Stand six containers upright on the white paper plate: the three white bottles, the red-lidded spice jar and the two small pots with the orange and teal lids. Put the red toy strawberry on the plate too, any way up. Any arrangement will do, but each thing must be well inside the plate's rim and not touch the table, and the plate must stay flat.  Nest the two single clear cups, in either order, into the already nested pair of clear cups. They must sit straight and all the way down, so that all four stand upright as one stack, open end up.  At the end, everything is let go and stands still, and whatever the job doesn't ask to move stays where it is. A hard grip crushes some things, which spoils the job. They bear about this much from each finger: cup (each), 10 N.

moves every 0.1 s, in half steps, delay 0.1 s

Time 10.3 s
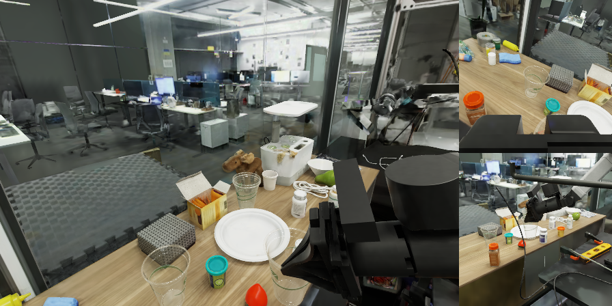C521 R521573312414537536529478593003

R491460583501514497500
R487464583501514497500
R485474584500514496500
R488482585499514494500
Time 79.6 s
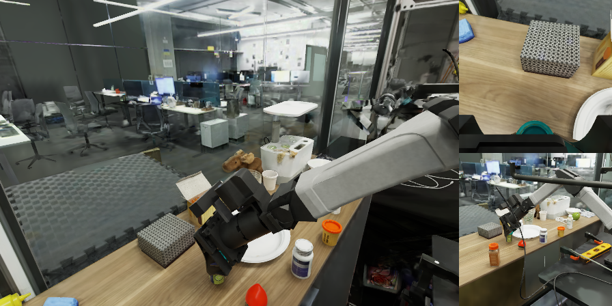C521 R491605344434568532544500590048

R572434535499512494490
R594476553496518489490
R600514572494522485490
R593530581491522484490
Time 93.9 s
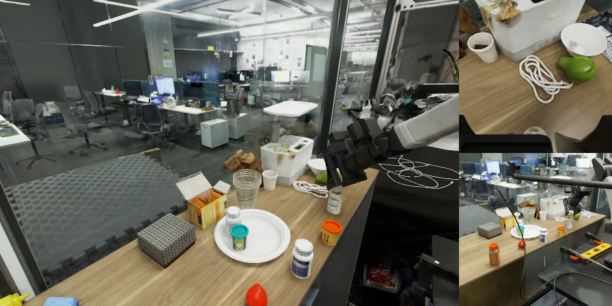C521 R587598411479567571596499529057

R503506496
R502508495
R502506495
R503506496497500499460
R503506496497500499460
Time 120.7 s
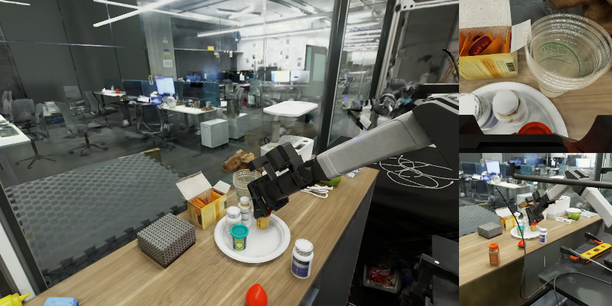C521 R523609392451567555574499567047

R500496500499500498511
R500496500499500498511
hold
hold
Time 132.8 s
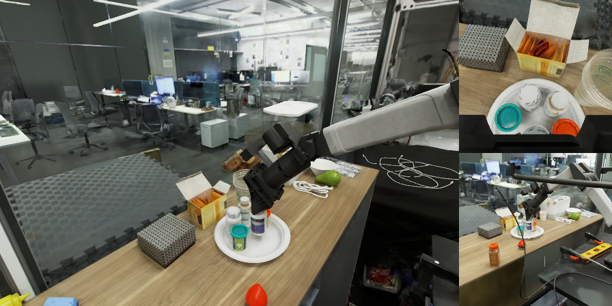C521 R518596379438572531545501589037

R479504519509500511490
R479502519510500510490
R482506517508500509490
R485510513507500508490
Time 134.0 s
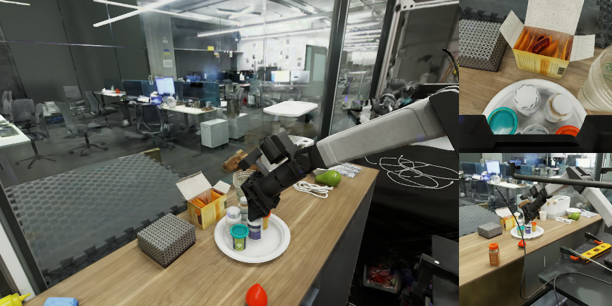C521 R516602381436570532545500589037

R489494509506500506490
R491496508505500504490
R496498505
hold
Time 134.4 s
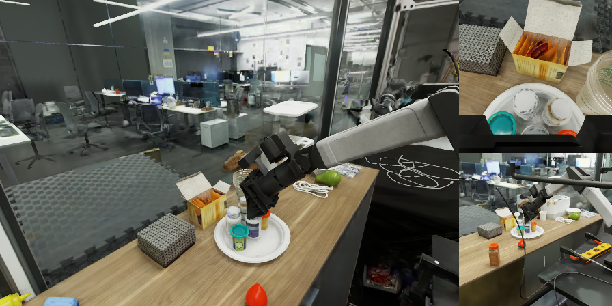C521 R515601382435568533545499589037

hold
R502504499
R503504498
R503504498
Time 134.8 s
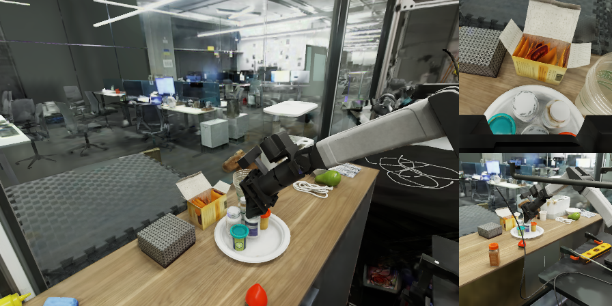C521 R514601382434567534545499589037

R503504498
R503504496
R503504496
R503504496
R503504498
R503504498499500498514
R503504498499500498512
R503504498499500498512
R503504498
R503504498
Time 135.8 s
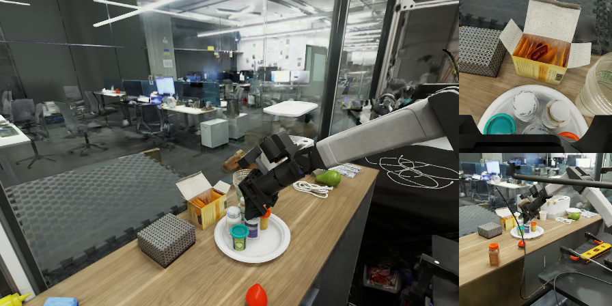C521 R514601382434567534545499589049

R503504498
R503504498
R502502499
R504482495
R507462492
R512436484
R516410480
R517390465502500503522
R516372454506500506522
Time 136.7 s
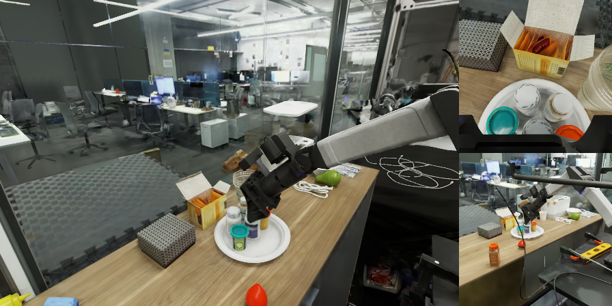C521 R516601380437571532545500589054

R510388437507500508512
R504414425507498508500
R501448417506500506500
R497464421506502506500
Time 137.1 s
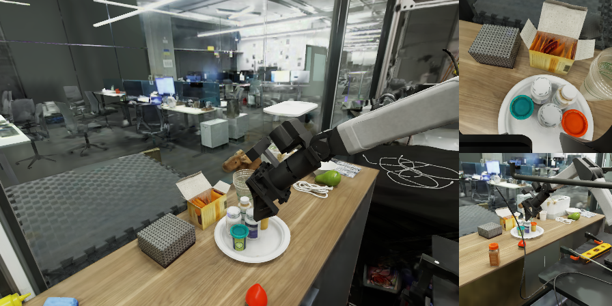C521 R520592369436571530543500590071

R493466430508504509500
R488454438511506515500
R480444445514506517500
R472438447515506519500
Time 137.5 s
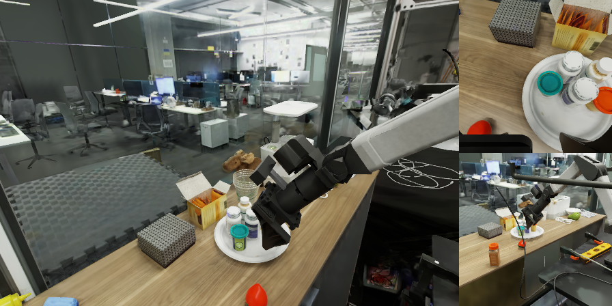C521 R523599353439575525540502592071

R463440447513506520500
R463446443513508520500
R461452442511508519500
R460456445510508517500
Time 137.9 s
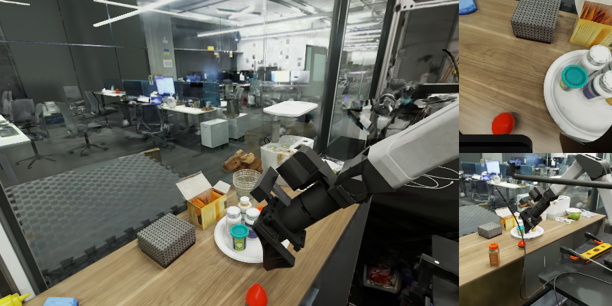C521 R522600341438574525538501592071

R463448470508508518500
R463450479509510520500
R466450485508510518500
R468454484510510517500
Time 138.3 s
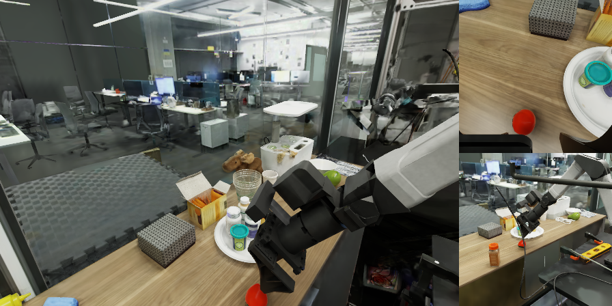C521 R519602332438574525538500593071

R466454480507508517500
R469460490507506517500
R473464501507508517500
R475470509506508515500
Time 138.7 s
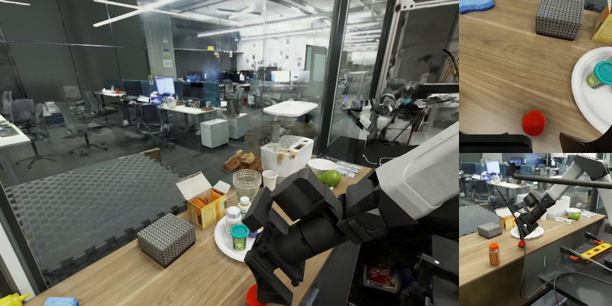C521 R517603328437573526538500593071

R475476509505508513500
R476482507504506511500
R477490504504506511500
R479494503503506510500
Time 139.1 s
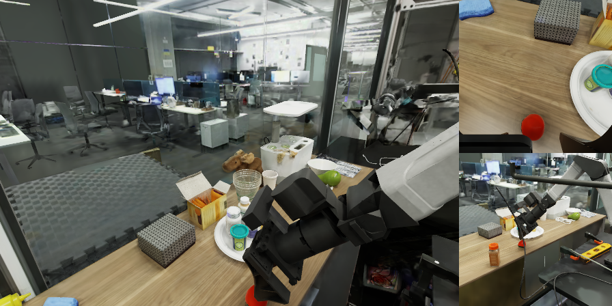C521 R516602329435571528539499592071

R482494501502506508500
R487492501501504506500
R488490502501504506500
R488490502501504506500
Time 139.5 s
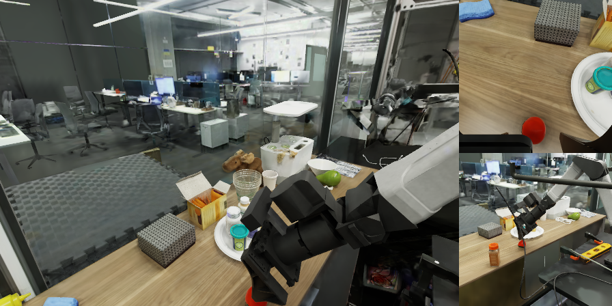C521 R515603329434570528539499592071

R488490502501504506500
R489490501503504505500
R493492499
R496496500
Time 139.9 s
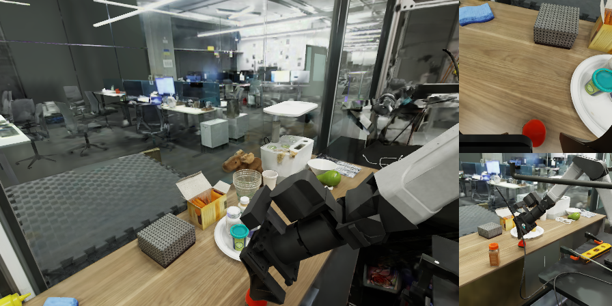C521 R514602329433568529540500592071

hold
hold
hold
hold
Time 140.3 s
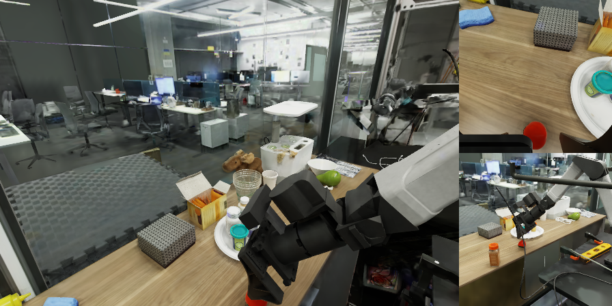C521 R513602329433568530541499591071

R499516503
R497532504497500499500
R496548505
R496554505
R494546506
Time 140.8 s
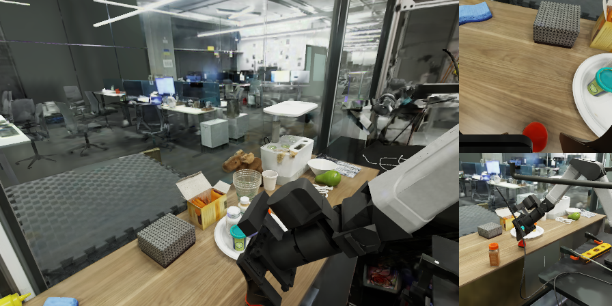C521 R513607329434568530541499591071

R492534507
R491518508
R491512508
R492512507
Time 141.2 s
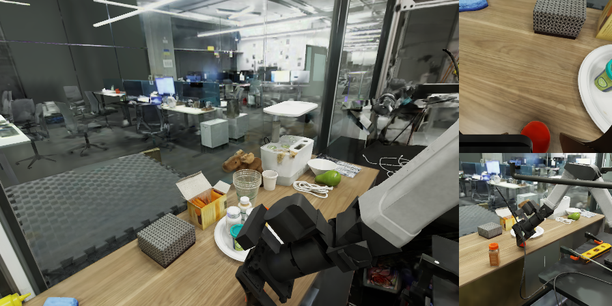C521 R512613329434569530541499591071

R494516506
R495518503
R495518503
R496516505
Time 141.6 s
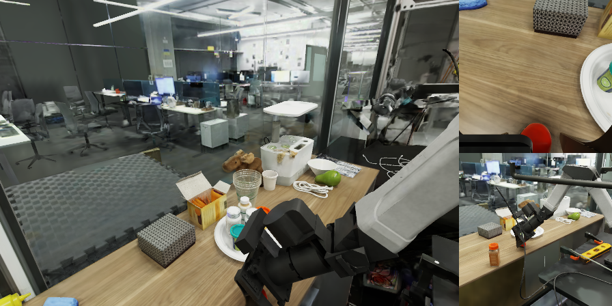C521 R512615330434569530541499591071

R496508505
R496502505
R496498505
R496498505
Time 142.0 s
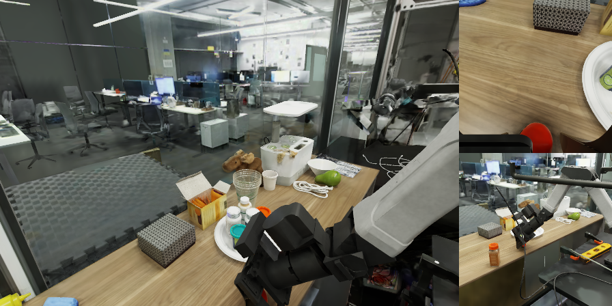C521 R512617330434569530541500591071

R497498504
hold
hold
R497500499500500500460
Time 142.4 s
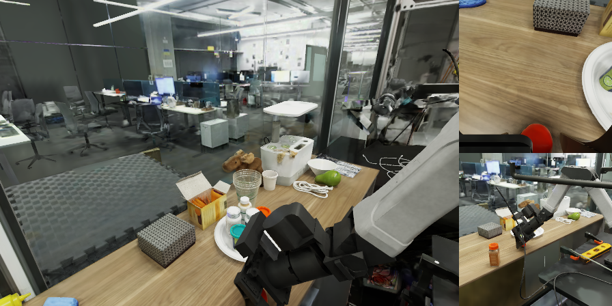C521 R511617330434568530541500591071

R497500499500500500460
R497500499500500500460
R497498502500500500464
R497498502500500500467
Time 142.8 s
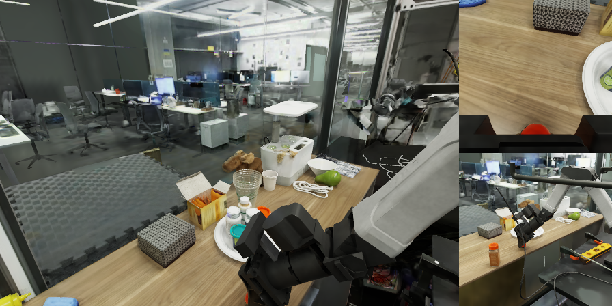C521 R511617330434568530541500591034

R497498502500500500467
R497496502501500502467
R500478500
R504458500
R511432503
R516408507500502500490
R523390521501504502490
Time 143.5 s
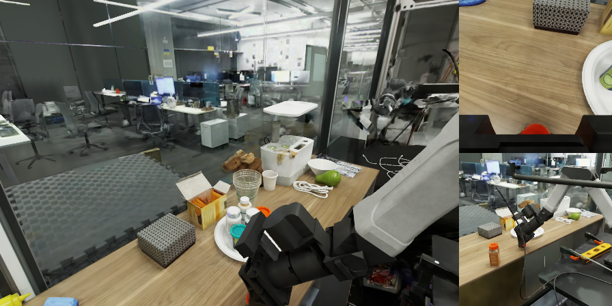C521 R512616329434569530541500591034

R529386539501506502490
R534408561501508502490
R540430572501510497490
R539450574501508497490
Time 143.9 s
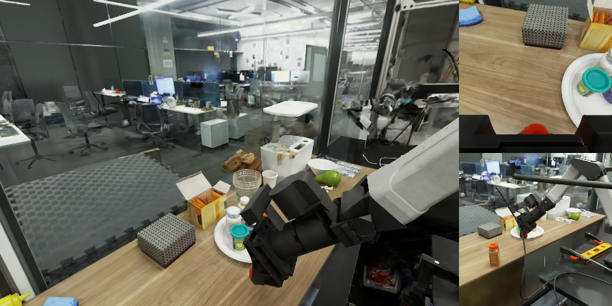C521 R514604336434567534546500589034

R538460572501506497490
R534462573502504499490
R530466577502504499490
R530474577502504499490
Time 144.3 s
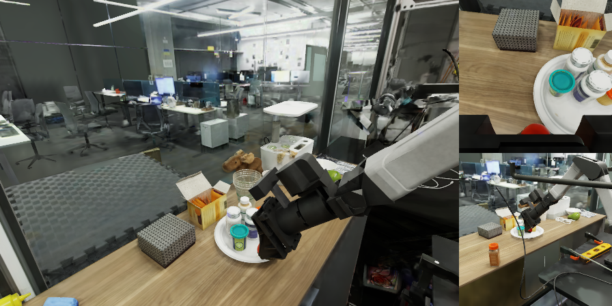C521 R520601349437568538552500585034

R530486575501504497490
R536506572499504494490
R536518565497502490490
R530520541497500490490
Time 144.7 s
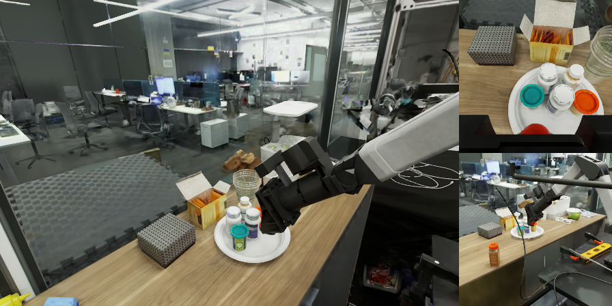C521 R523597363438565544558500582034

R527514535495498491490
R522508531496498493490
R520504535
R522506531499500494490
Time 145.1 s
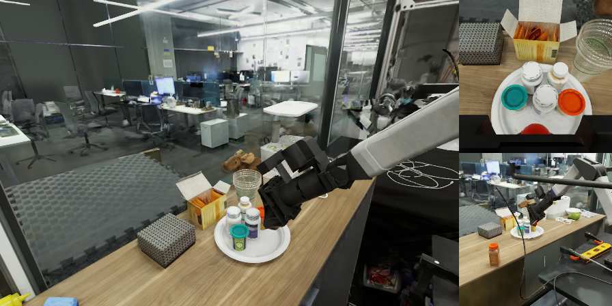C521 R525599370440566545560500580034

R523508524499500494490
R519508517497498495490
R516508516497498495490
R517506518497498495490
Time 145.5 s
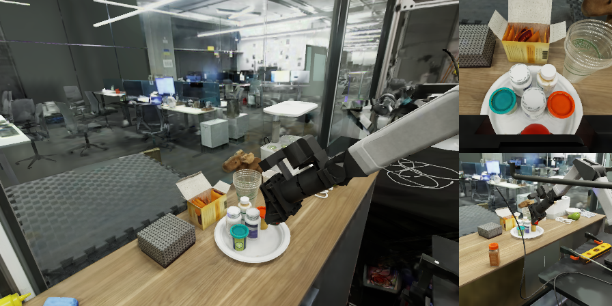C521 R527600374441566546562500579034

R517504518499498494490
R517506518499498494490
R517506514497498495490
R516506507497496495490
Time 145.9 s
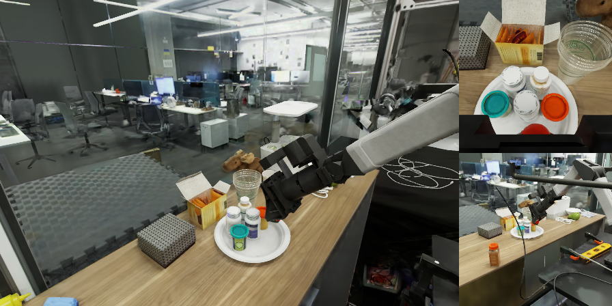C521 R528600377441566547563500578034

R514504501496496493490
R511504499497496495490
R511504499497496495490
R511504499497496495490
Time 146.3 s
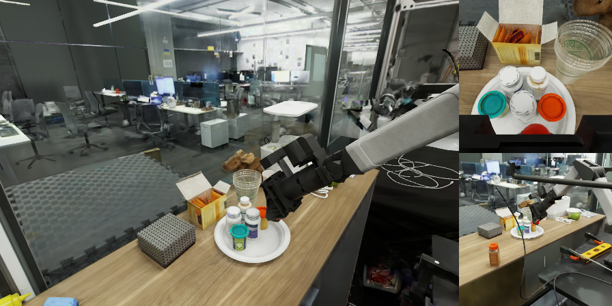C521 R528600378442566547563500578034

R509502500497496495490
R507502501
R504502500
hold
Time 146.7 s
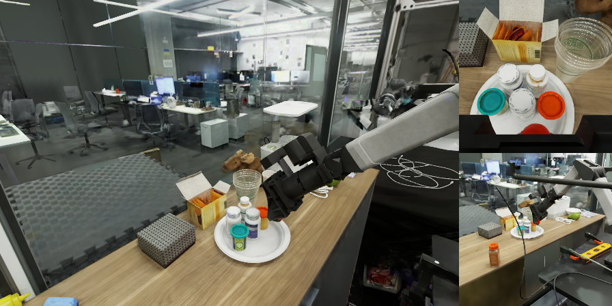C521 R529600378442568545562500579034

hold
hold
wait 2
R497510502
R495520503
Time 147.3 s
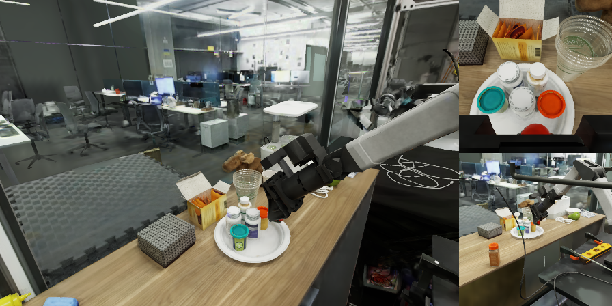C521 R530601378443569545561500579034

R492538507503500501490
R490544510
R487530514506500503490
R484520516510500506490
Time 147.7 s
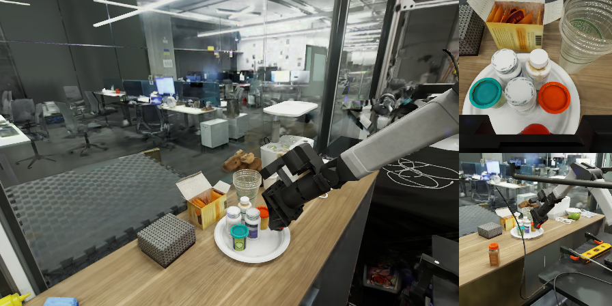C521 R531609377445572542561500579034

R483508519511500508490
R481504520512500509490
R483504519511500508490
R485502515510500506490
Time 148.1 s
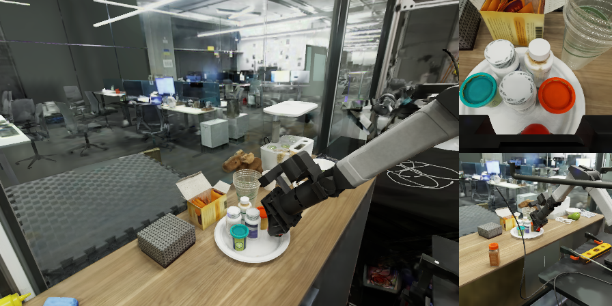C521 R530613377445572542561500579034

R485502515510500506490
R485502515510500506490
R485502515509500509490
R485500515508502507490
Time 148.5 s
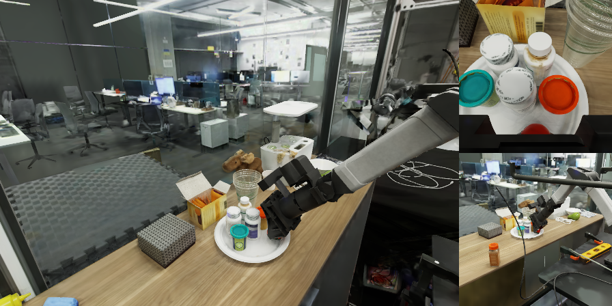C521 R530616377445572542561500579034

R487494514508502507490
R487492514508502507490
R488492511508502507490
R488492511508502507490
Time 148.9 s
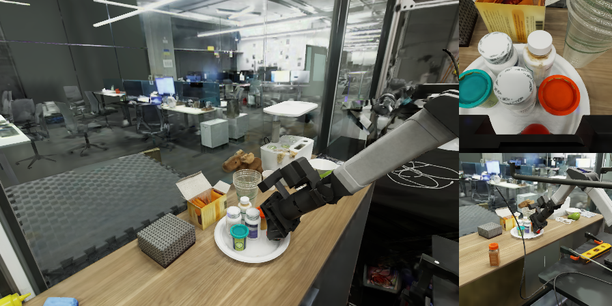C521 R530617378444571543561500579034

R488492511507502505490
R490492510507502505490
R493494508505502504490
R494494506
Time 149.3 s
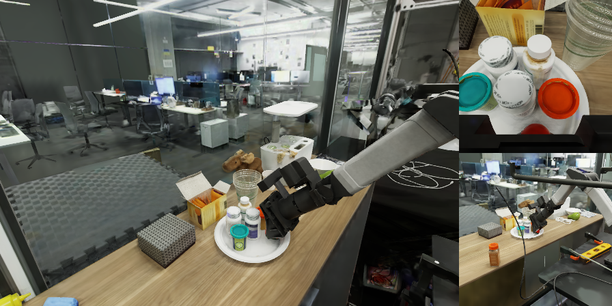C521 R529616379443569544561499579034

R497496504
hold
hold
hold
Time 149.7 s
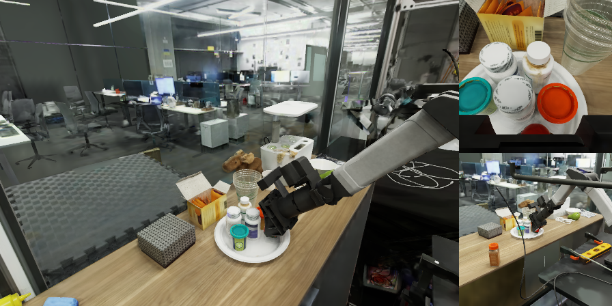C521 R528615380442568545561499579034

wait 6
R501502497499500498519
R501502497499500498519
R501502497499500498518
hold
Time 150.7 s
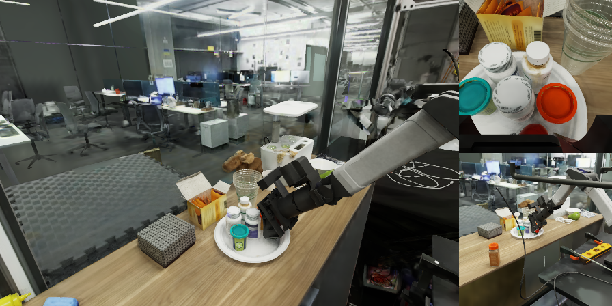C521 R528615380442568546561499579052

hold
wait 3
R503482496
R505462493
R507434492
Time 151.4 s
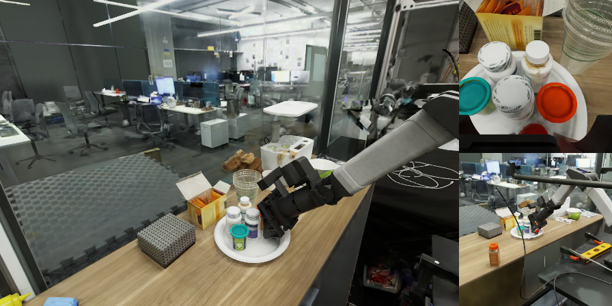C521 R528616379443568545561499579052

R505404493
R500372491504498507518
R493350492508498509518
R488356479508496509509
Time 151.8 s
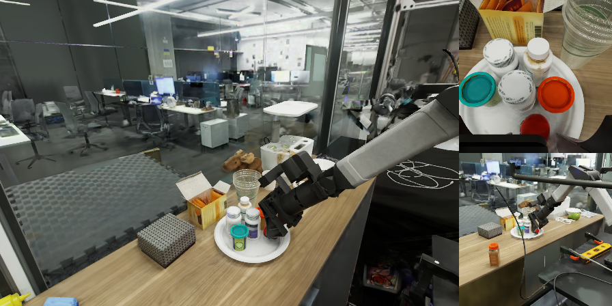C521 R530610377445571543561499579066

R486374459507494508500
R480406436503490505500
R477432414501486502500
R477454398497484499500
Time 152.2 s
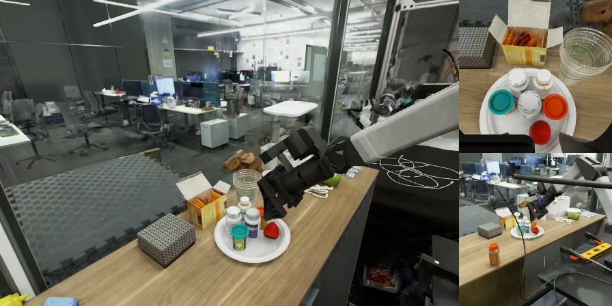C521 R527594374441567544559499581070

R480468394497482499500
R485468403498484501500
R483462409501486502500
R481454412502486503500
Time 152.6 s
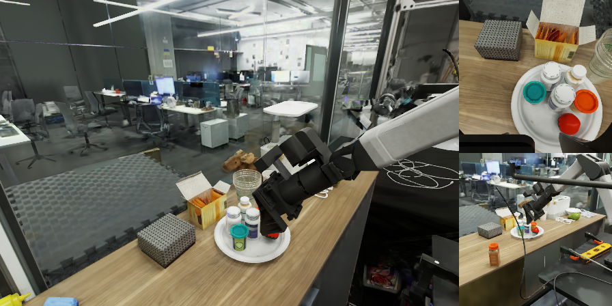C521 R523593359438570537551500586070

R478450416503486505500
R476454412503486505500
R475458411502486503500
R477464414502486503500
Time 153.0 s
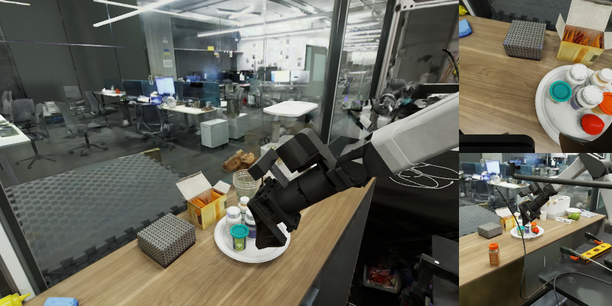C521 R518591346435569532544500590070

R476468412502486503500
R476468412502486503500
R476468417502488503500
R474466416502486503500
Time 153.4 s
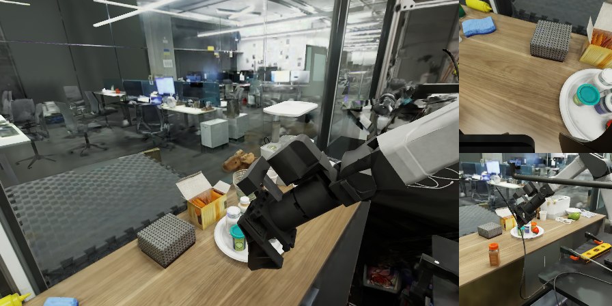C521 R512590333433569526536500593070

R472466417502486503500
R472466422500488504500
R468464422501486506500
R461464423501486506500
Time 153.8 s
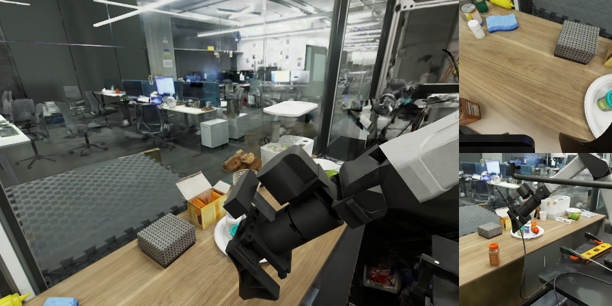C521 R507590320432570520528500596070

R459462427501486506500
R453464428501488506500
R451472429501488506500
R454488427501486502500
